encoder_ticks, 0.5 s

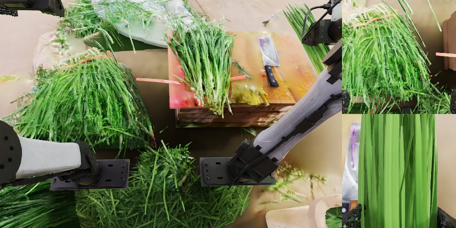R joints -43 116 96 -43 -20 -39, 398 -502 424, 54 -5 -84, -1 -100 5, 62. L joints 12 76 99 -85 7 11, 271 251 612, 47 -1 -88, -2 -100 0, 94. Camera -83 -3 859, 44 -3 -90, -2 -100 2
1561,3364,3139,1553,1825,1603,62,2184,2916,3180,1081,2123,2178,94

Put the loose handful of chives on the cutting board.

1534,3468,3112,1653,1777,1574,57,2184,2916,3180,1081,2123,2178,94
